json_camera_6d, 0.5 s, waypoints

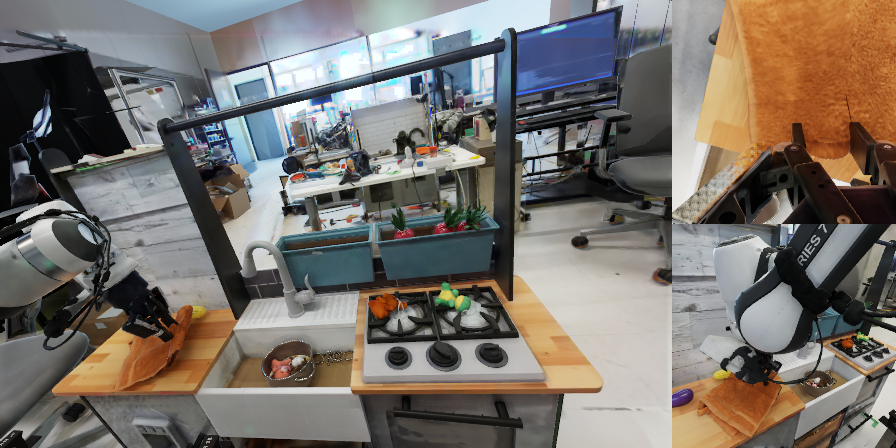R -394 250 638, 44 80 40, -25 -32 91, 39. Camera 453, -21 -90 -38
{"arm": {"position": [-0.394, 0.250, 0.638], "rotation": [-0.865, 0.499, -0.058, -0.247, -0.323, 0.914], "gripper": 0.039}}

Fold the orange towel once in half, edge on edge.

{"arm": {"position": [-0.454, 0.244, 0.605], "rotation": [-0.787, 0.617, -0.001, -0.250, -0.317, 0.915], "gripper": 0.000}}
